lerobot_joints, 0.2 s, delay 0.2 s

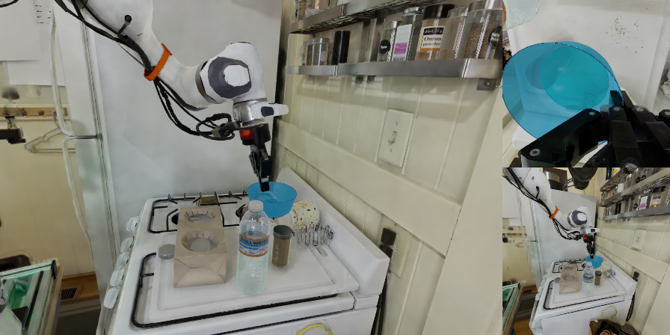R joints 4 9 3 -116 -19 129 29, 606 23 223, 12 -24 -96, 22 95 -21, 3. Camera 265 -541 501, 44 83 -33, 89 -45 5
{"j1.pos": 3.7, "j2.pos": 8.6, "j3.pos": 3.2, "j4.pos": -116.3, "j5.pos": -19.4, "j6.pos": 128.9, "j7.pos": 29.5, "grip.pos": 4}

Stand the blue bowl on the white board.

{"j1.pos": 6.3, "j2.pos": 8.6, "j3.pos": 4.5, "j4.pos": -121.4, "j5.pos": -20.9, "j6.pos": 132.7, "j7.pos": 35.8, "grip.pos": 0}
